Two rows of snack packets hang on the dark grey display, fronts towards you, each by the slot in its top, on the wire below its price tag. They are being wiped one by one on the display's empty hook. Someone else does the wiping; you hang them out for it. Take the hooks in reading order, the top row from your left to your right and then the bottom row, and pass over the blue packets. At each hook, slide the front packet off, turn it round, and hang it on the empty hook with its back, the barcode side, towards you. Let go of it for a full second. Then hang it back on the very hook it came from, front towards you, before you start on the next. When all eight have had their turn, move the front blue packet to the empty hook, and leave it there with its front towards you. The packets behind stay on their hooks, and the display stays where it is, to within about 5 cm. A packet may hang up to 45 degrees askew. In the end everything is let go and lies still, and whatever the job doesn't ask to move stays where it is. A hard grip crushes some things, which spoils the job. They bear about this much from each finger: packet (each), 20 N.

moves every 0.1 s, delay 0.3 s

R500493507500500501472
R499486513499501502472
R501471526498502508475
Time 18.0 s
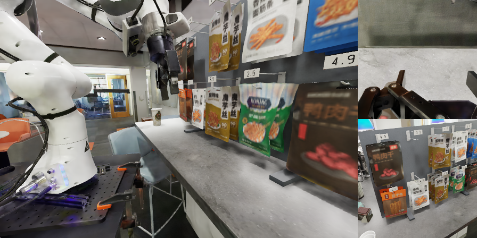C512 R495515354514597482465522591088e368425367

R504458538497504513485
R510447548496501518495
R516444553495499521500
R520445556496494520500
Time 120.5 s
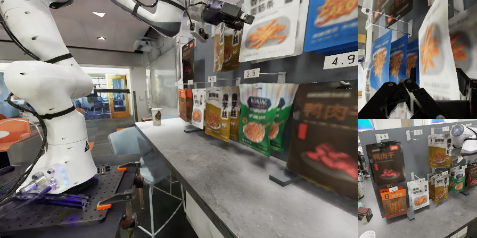C512 R566455383578547459547500588060e403417376

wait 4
R501500500500500501461
R501500500500499501461
R501500501500499501464
R501500501500499500475
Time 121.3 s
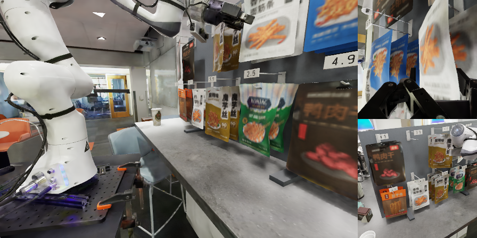C512 R566455382578547459547500588058e403417376

R501500502500499500484
R501500502500499500494
R501500502
hold
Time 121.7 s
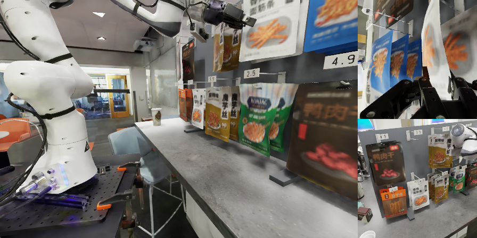C512 R566455382578547459547500588021e403417376

hold
hold
hold
hold
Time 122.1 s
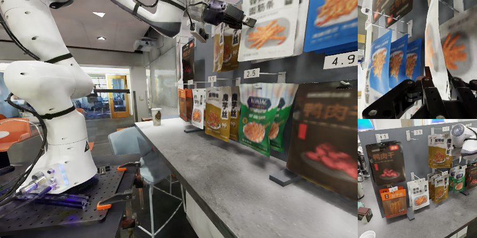C512 R566455382578547459546500589021e403417376

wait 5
R500499500500500500494
R500499500500500500494
hold
hold
hold
hold
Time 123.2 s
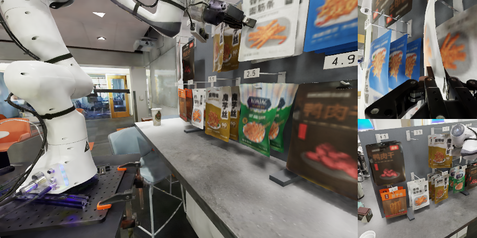C512 R566455383578547459546500589015e403417376

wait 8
R500500500500500500492
R500500500500500500492
R500500500500500500494
hold
hold
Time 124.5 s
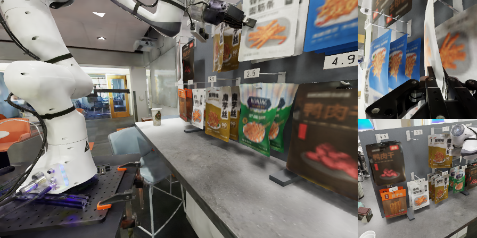C512 R566455383578547459546500589010e403417376

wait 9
R497500498
R494499497
R491498496
R488498495
R485497494
R482497494
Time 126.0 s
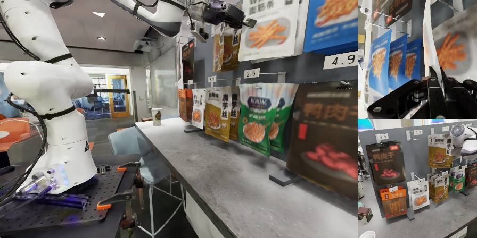C512 R566455382578547459546500589007e403417376

R478496494
R474497493
R472496492
R470495491
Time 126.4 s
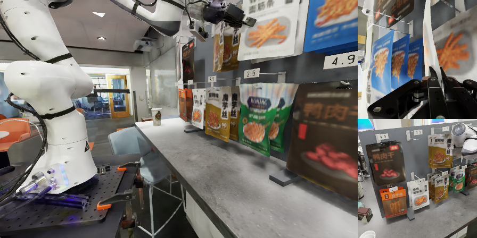C512 R565455381578548459547500589007e401417375

R466496489
R463497487
R460499486
R459500486
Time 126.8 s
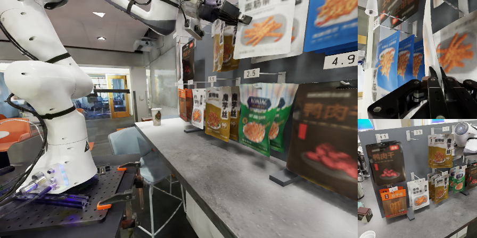C512 R560454379578548459547500589007e396417375

R456500487500498500500
R454501489500495500500
R448502496500490501500
R443504503500486501500
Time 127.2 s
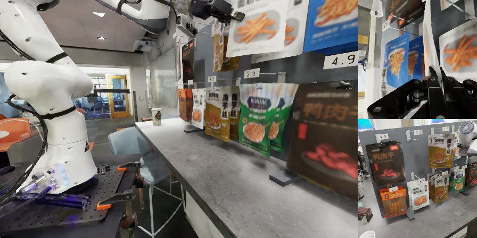C512 R553453376578548459547500589007e388418374

R445505507501485501500
R444506513501483502500
R444507518501482502500
R449507520501483502500
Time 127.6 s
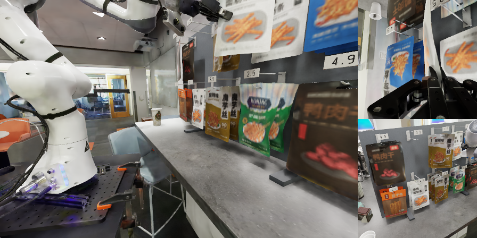C512 R542453375580549467538500592007e377422370

R450507525501482502500
R451507528500480502500
R457507525500482502500
R457507527500482502500
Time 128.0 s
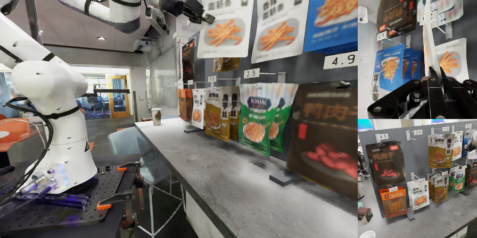C512 R529453380583552481522500598007e364428360

R458507529499481502500
R463507526499484502500
R464506529499482502500
R465506532499481502500
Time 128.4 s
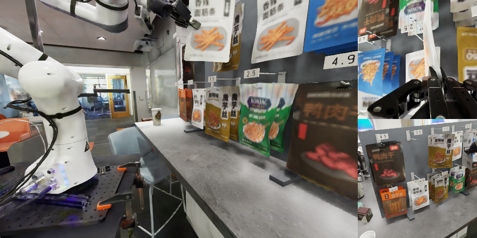C512 R519454389584554498503499600007e357436348

R470505528499484502500
R471505531499482502500
R472504534499481501500
R476504528499484501500
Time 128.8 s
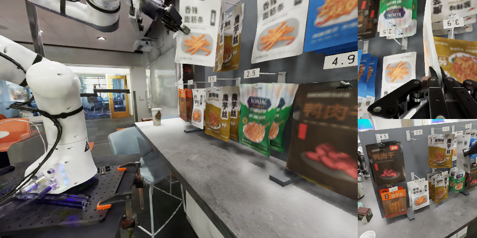C512 R511455399582556514484499599007e356442337

R477504532499482501500
R477504535499481500500
R481503529499484500500
R482502533500482500500e525508472
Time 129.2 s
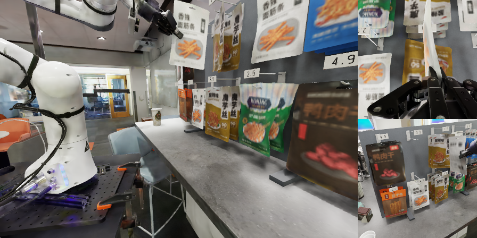C512 R505455410577557530464499593007e361446327

R484501537500480499500
R487500530501484499500
R489497535501481499500
R492495539502479498500
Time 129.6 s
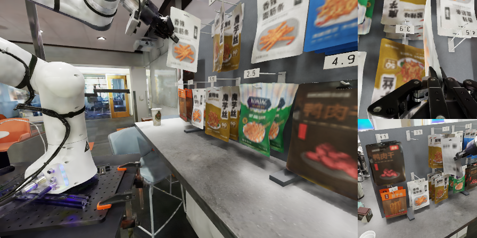C512 R500456421569558542448500585007e368447320

R495494530501484498500
R499494535502482498500
R502493540502480497500
R506492545503477496500
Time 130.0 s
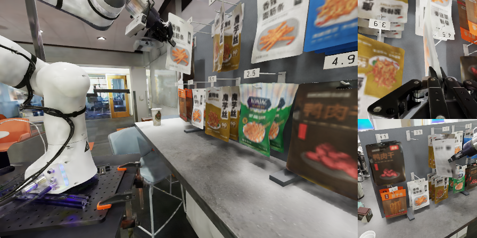C512 R497456431560557556432499573007e378447313

R509492549503475497500
R514492549504475497500
R517490547505475496500
R523489541506475496500
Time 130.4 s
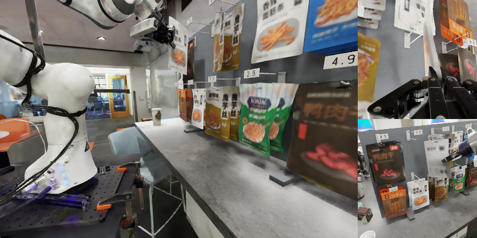C512 R497456442547555569418499557007e394446310

R525489535506476496500
R520489524505483497500
R517490517504487498500
R513490511502490499500
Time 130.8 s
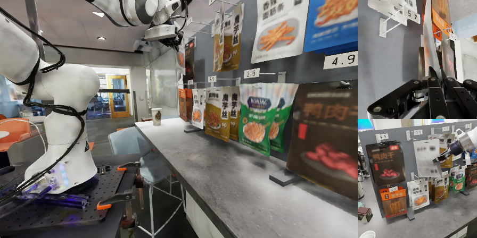C512 R502455453531551580407499537007e414446309

R510491506502492499500
R510491504501494500500
R508492504501496500500
R506492504501497500500
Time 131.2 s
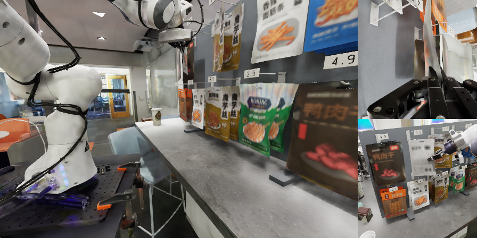C512 R509455459521548585403500524007e429449311

R505493504
R505494504
R505495503
R505495503
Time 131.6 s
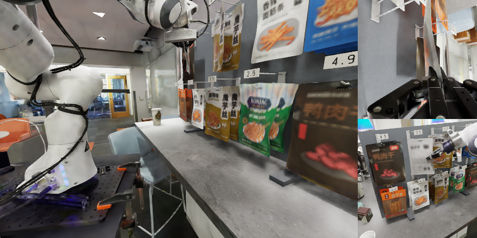C512 R513454460519547586402500521007e434450312

R503495502
R501495502
R499495501
R498495501
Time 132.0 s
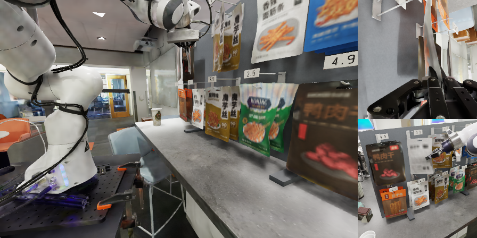C512 R515454461518547587402499521007e436450313

R498496500
R498496500
R498496500
R498496500
R498496500
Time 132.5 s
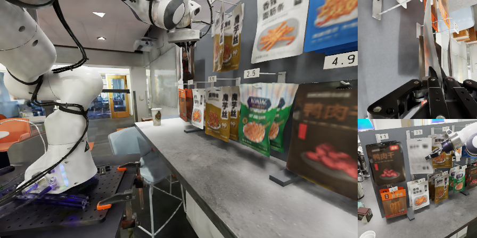C512 R515454461518547587402499520007e436450313

R498498500
hold
hold
hold
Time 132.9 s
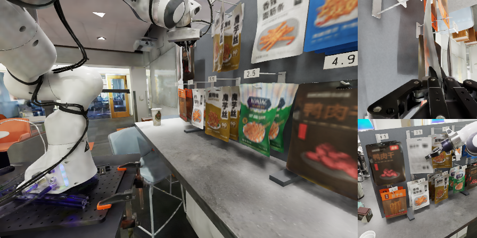C512 R515453462518547587402500520007e437450313

hold
R503500501
R507500503
R510500504
R514501506
R516503507
R517503508
R514503506
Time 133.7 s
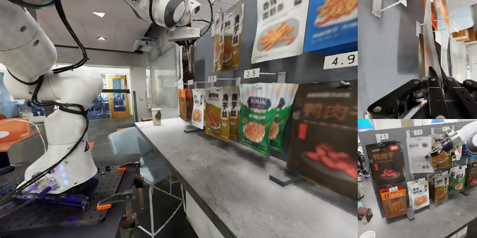C512 R516452462517547587402500520007e437450314

R513504506
R513505505
R512505505
R512507505
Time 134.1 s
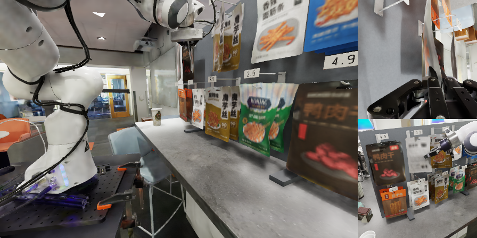C512 R519452463517546587402499520007e440450315

R512508504
R510507504
R509505503
R507503503
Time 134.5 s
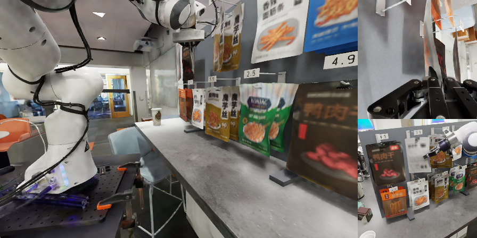C512 R521453464517547587402499520007e441450316

R506502502
R506502502
R506502502
R506502502
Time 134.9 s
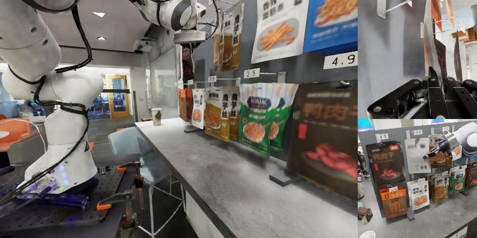C512 R521454465516547587402498519007e442450317

R505501502
R503500502
hold
hold
hold
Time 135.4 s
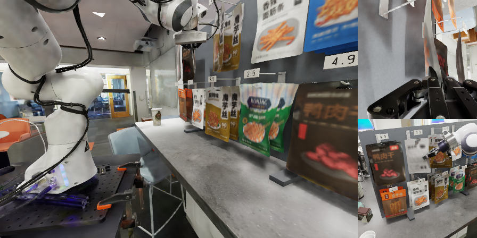C512 R523455465517547587402499520007e442450317

hold
hold
R499500499500500500540
R499500499500500500540
R499500499500500500540
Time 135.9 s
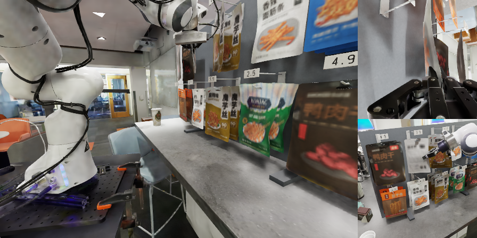C512 R523455465518547587402500520007e442449318

R499501499500500500540
R499501499500500500532
R499501499500500500523
R499501499500500500514
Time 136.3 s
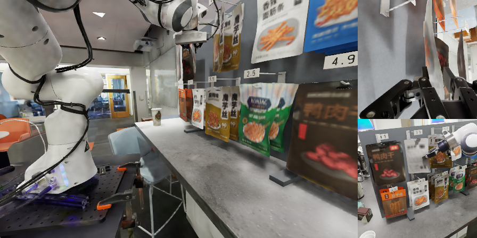C512 R523455465518547587402500520037e442449318

R499501499500500500505
R499501499
R499501499
hold
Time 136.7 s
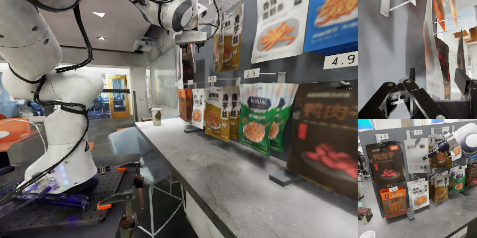C512 R523455465518547587402500520060e442449318

R499501499
hold
R499501499
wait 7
R499499500500500500460
R499499500500500500460
R499499500500500500463
R499499500500500500473
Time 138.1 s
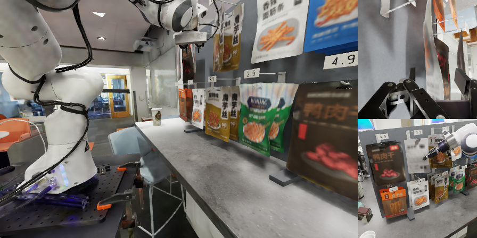C512 R523455465518547587402500520057e442449318

R499499500500500500482
R499500500500500500492
hold
hold
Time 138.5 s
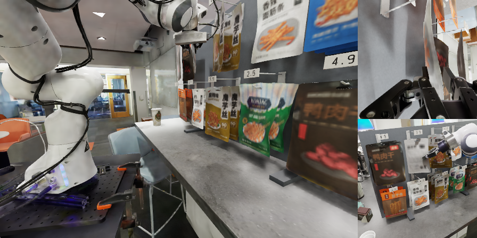C512 R523455465518547587402500520020e442449318

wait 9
R500500500500500500494
R500500500500500500494
hold
hold
hold
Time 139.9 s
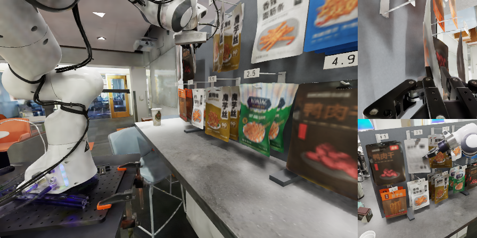C512 R523455465518547587402500520016e442449317

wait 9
R500500500500500501493
R500500500500500500493
R500500500500500500495
hold
hold
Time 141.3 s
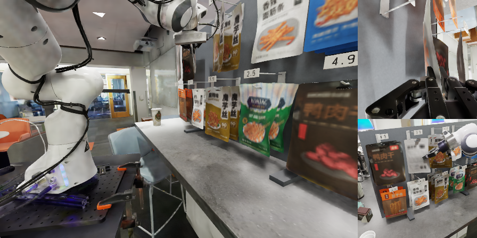C512 R523455465518547587402500520010e442449317

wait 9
R498498499
R496496497
R491494494
R486493492
R480494489
R476496487
R472498485
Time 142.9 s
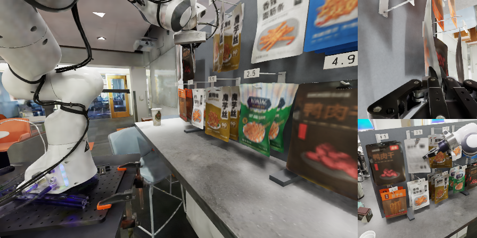C512 R521454465518546587402500520007e441450316

R469500483
R469501483499501501500
R469502483499503501500
R470505477500510501500
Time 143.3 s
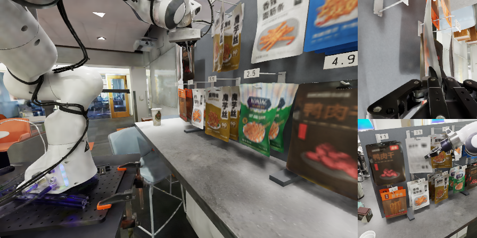C512 R514452462519546587402500521007e435450313

R470509472500516501500
R474513463501521500500
R478517457500524500500
R485516463500520500500
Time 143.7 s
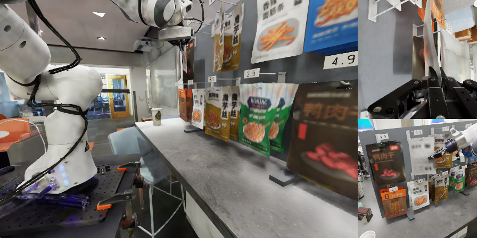C512 R507453457522546586403500525007e427451309

R489516461501520500500
R492514459501520500500
R494512462502518500500
R497511458501518500500
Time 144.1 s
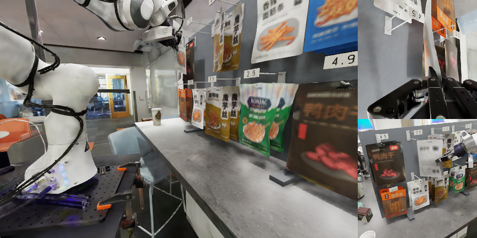C512 R500456446540547579411500545007e405449306

R499510455501519500500
R500508458501518500500
R502507455501519500500
R504507453501520500500
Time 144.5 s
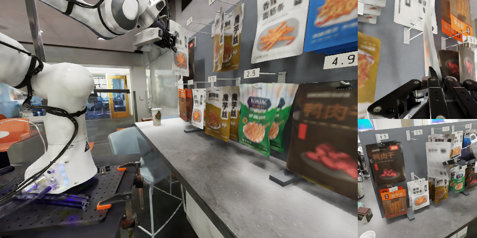C512 R499460435554547570420500561007e386450308

R504506457501518500500
R507506455501519500500
R509505453501520500500
R509504457501519500500
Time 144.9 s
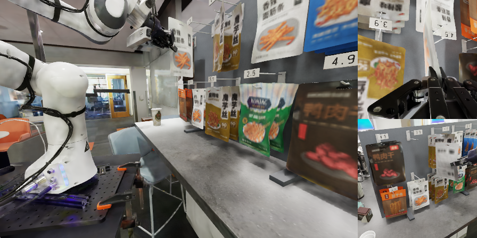C512 R500463421567547558435500576007e368454313

R512502455500520500500
R515501454500521500500
R515500459500519500500
R519499458500520500500
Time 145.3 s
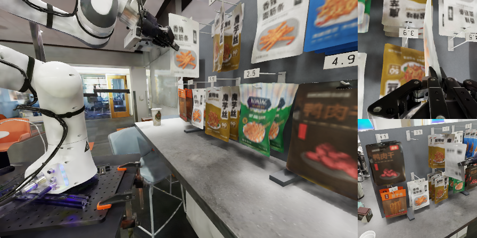C512 R502465410575546546448500585007e357455320

R523498457500521500500
R523498463500518500500
R529496463500519501500e501466547
R533494462500521501500
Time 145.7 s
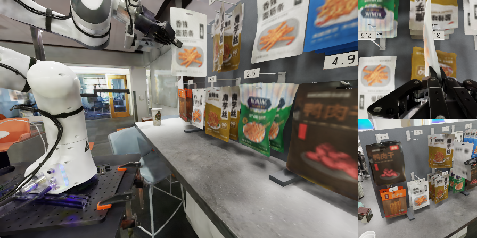C512 R505465398583546531465500594007e349455330

R533491467500519501500
R539488468499520501500
R543485468499521501500
R542485472499519501500
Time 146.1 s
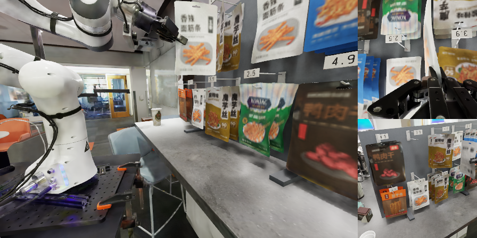C512 R510466387587546515483499599007e346449343

R547483475500519501500
R551481478500519501500e548455551
R550480481500518500500
R553478486500518500500
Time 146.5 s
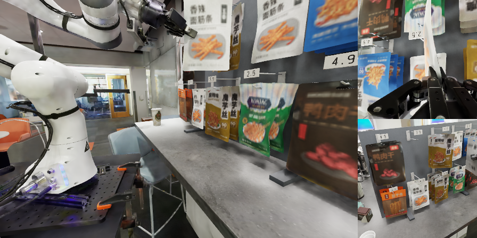C512 R519463378588547496505500600007e351438360

R555477489500519500500
R555476492500519501500
R544481494500514501500
R540484498501511501500
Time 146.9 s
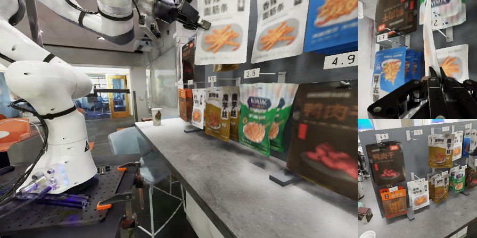C512 R528459374587547483520500598007e359430372

R535487499501509500500
R532488500500508500500
R528489500500507500500
R525491500500505500500
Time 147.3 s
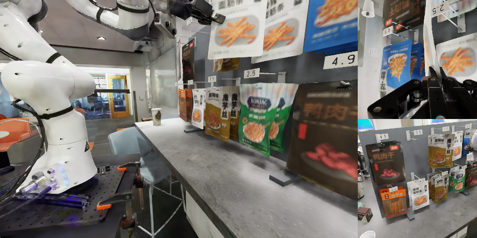C512 R539455374584547472532500595007e371425380

R522492500500504500500
R520493500500503500500
R519493500
R518493500
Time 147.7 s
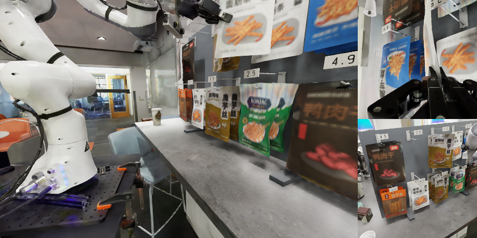C512 R545454376582547468536500593007e377422383

R518493499
R517494499
R514494498
R512494497
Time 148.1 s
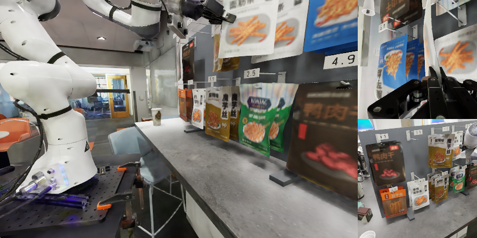C512 R548454377582547468537500593007e381421383

R509493496
R508493496
R507493496
R507494496
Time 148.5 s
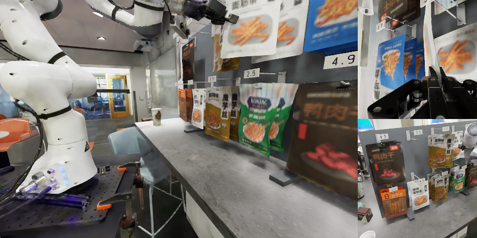C512 R549454377582547468536500593007e382421383

R507495497
R506497498
R504499499
hold
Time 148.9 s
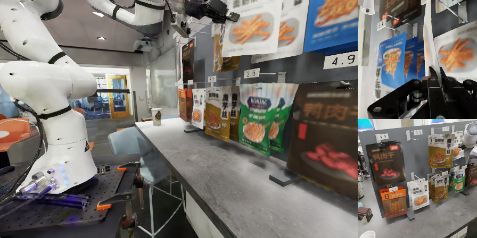C512 R550453377582547467538500593007e383420383

hold
hold
R498500500
R498500500
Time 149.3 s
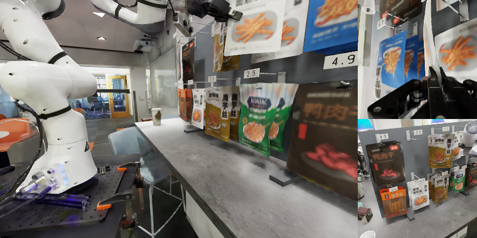C512 R552452376582547466538500592007e385420383

R498500500
R498500500
R498500500
R498500500
R498500500
R498500500
R498500500
R498500500
R498500500
R498500499
R498501499
R498502499
R499502500
R499501500
hold
